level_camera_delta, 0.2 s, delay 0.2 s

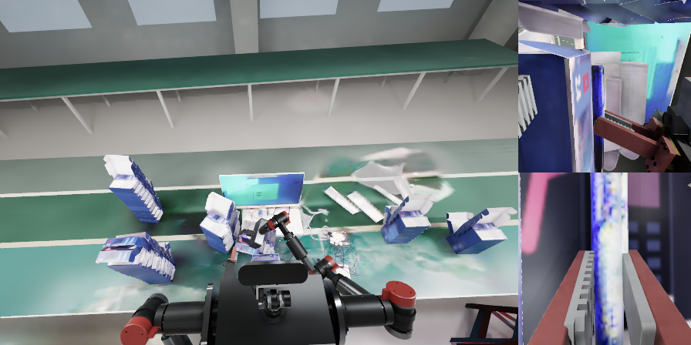R -74 1161 511, -38 91 17, 27 -6 96, 12. L -162 1162 431, 12 0 99, 1 -100 0, 69. Camera 1356, -2 75 66, 100 3 0

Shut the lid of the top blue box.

R499503501499500501495 L500500500500500500501
